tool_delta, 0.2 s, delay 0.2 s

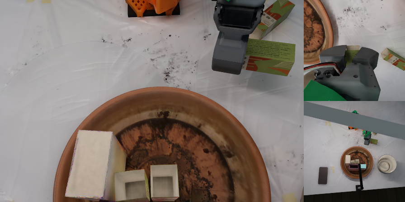R 104 279 210, 10 98 -16, 33 12 94, 28. Camera 359, -2 91 42, 100 3 0

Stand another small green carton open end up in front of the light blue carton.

R494486486510490472490
